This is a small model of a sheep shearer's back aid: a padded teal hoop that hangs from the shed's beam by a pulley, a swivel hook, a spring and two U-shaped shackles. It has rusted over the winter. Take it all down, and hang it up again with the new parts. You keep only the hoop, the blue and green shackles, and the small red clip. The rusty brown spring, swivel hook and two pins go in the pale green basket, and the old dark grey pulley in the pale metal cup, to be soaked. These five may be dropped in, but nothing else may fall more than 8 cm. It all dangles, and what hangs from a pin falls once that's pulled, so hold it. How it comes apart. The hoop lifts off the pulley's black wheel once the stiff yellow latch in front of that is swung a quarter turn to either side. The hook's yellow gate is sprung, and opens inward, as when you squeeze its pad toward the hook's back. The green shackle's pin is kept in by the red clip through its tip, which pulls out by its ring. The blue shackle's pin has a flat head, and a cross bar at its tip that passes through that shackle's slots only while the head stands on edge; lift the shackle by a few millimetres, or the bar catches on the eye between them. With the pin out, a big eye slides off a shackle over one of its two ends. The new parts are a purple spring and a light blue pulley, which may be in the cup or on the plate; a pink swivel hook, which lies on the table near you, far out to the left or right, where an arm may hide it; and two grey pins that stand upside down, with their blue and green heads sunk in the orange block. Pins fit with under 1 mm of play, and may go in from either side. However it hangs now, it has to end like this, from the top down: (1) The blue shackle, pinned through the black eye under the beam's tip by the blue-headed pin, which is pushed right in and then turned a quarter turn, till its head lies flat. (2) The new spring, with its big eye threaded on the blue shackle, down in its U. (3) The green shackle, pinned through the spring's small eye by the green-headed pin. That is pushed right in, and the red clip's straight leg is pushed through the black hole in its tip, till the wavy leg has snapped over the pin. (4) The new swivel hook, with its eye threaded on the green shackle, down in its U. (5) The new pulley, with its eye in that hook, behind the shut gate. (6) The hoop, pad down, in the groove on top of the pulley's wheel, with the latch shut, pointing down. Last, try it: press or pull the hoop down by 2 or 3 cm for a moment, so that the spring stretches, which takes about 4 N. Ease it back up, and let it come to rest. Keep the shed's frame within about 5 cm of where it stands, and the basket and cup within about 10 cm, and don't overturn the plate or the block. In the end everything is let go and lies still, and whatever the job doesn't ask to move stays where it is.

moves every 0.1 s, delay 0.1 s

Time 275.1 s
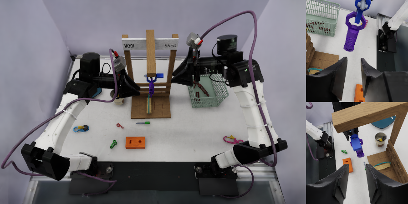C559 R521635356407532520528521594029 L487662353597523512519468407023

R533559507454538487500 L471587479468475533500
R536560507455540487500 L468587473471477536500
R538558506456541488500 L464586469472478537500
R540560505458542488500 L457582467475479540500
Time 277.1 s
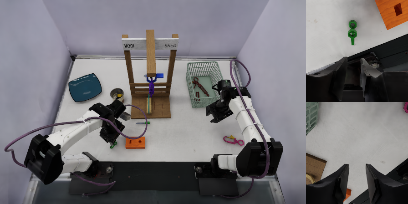C559 R579711349517598510539503408029 L448726322501600501587499451023

R569544471494548467500 L496502497
R565539469495544467500 L498501499
R562535468495540468500
R554527469496533470500
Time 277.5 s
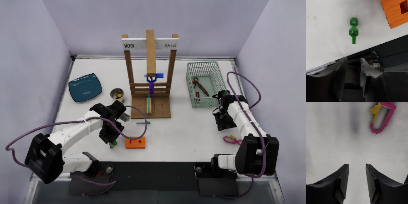C559 R593724342540592495499495400029 L447726322499600500588500452023

R548521470496528472500
R538514473495521477500
R532509475494516481500
R525504478494510485500
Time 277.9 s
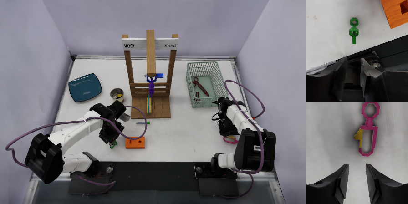C559 R600729338551585486477498403029 L447726322499600500588500452023

R520502479493506487500
R516500480492504489500
R515499481491503490500
R514499481491503491500
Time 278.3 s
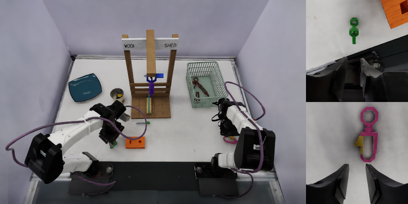C559 R602730338553583486473501404029 L447726322499600500588500452023

R513500480491503492500
R512500481491502493500
R510500483492501494500
R507498488494500496500
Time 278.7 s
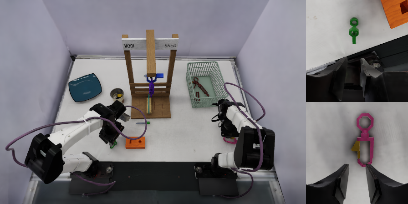C559 R604730335557580481471498404029 L447726322499600500588500452023

R504498494497500497500
R502499498
hold
hold
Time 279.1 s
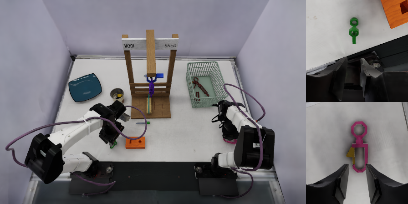C559 R605730333560577478471495405029 L447726322499600500588500452023

R499500501
R498500501
R498500501
R499500501
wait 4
R499500501500500501534 L500500500502501500500
R499500501500500501534 L500501501
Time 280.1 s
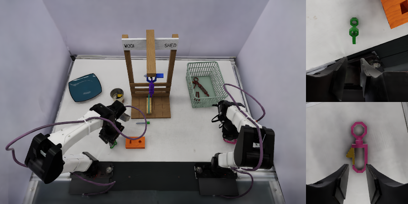C559 R605730333560577478471496405038 L447726321499600500588500452023

R499501501500500500525 L500504501503501500500
R499502502 L501505503504502500500
R499504502498500499500 L502509503505502500500
R499505503497499499500 L503512504505502499500
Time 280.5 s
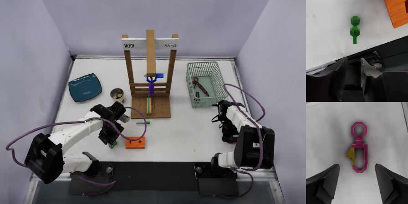C559 R605730333560577478470495405063 L446728321497600499587502451023

R501508503497499498500 L504514505504502498500
R503507504 L504515506504501498500
R506508504 L505515507504501498500
R508509503 L504515507503500499500
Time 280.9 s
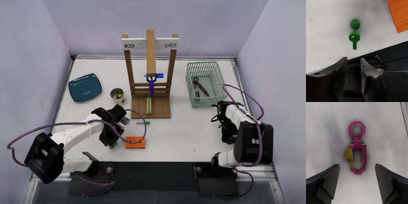C559 R605732333559577475470492405063 L446732320497600500587502450023

R510510501 L504513506
R512510500 L504511506
R513510500499498498500 L503508505503501499500
R513510500499497498500 L503506505
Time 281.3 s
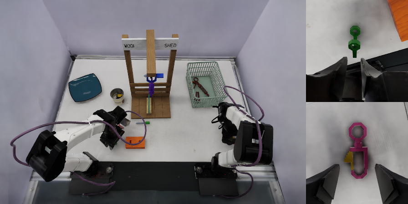C559 R607735332559577475469493405063 L446736320497600501587503450023

R512510500499497498500 L503504504
R512509500499497497500 L503502504
R511507501499498497500 L503501504
R510506501499498497500 L503501503
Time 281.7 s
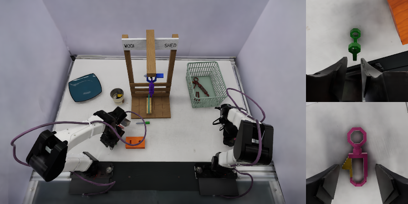C559 R609738331559577475470493405063 L446737321497600501587503450023

R509504501499498497500 L503501503
R508503500499498497500 L502501503
R507502501499498497500 L502500502
R506502501499498498500
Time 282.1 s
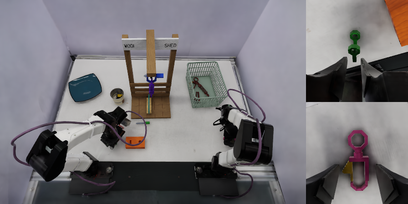C559 R610739332559577476470493405063 L446737321498600503587503450023

R505501500498499498500
R504501500
R504501500
R503502500
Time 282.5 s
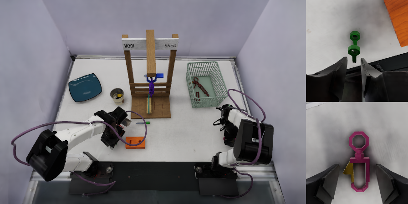C559 R611739332560576475470493405063 L447737321498600503586503450023

R502502500
R501502500
hold
hold
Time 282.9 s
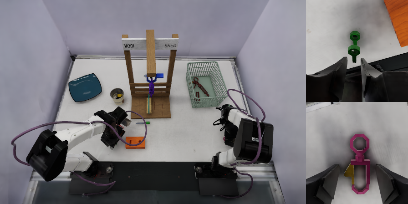C559 R612738332561575475470493405063 L447737321498600503586503450023

R499502500
R499502500
R499502500
R498502500
R498502500
R498502500
R499502500500500501460 L500500500500500500476
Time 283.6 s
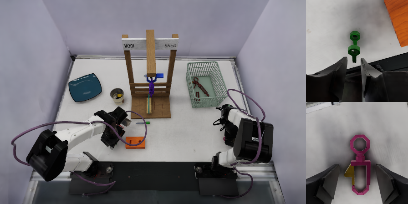C559 R612738332562575475471492405063 L447737321498600503586503450023

R499502500500500501460 L500500500500500500476
R498502498500500502460 L500500500500500500485
R497501496499500502466 L500500500500500500495
R497501496499500502466 L500500500500500500495
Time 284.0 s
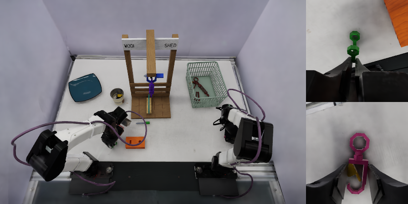C559 R612739333562574476471494405034 L447737321498600503586503450005

R497501497499500502466 L500500500500500500495
R497501497
R497501497
R497501497
R497501497
R497501496 L499500499
R496501495498500502490 L499499498499500500495
R496497494498500502490 L499496498
R496493494497499502490 L498492497
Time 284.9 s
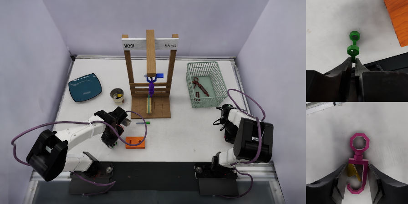C559 R612739332562575476471493405034 L447737321498600503586503450005

R494488495497498503490 L500486497498502499495
R495482499498496503490 L502479498499503498495
R491477509501491504490 L510471503501507493495
R489472520505486505490 L516466505502512489495
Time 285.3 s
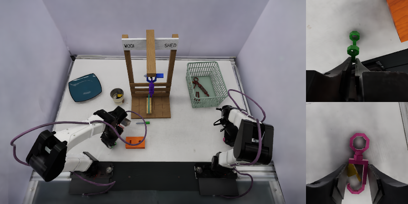C559 R609737328557577471474484405034 L446734321498600502586503449005

R481471531508479508490 L525462506504519483495
R473472537510473511490 L531460505504524479495
R462477540511465514490 L539459505507531475495
R455480540512460516490 L544459505508535471495
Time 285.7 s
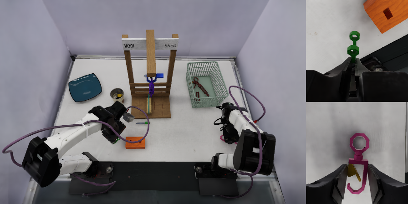C559 R602732332550585486496486401034 L454724325514599508576494435005

R448482541513457518490 L547458505511538470495
R444483541515455518490 L549456506513540468495
R440484540517455519490 L550453507517539468495
R437483540519455519490 L551451508519539468495
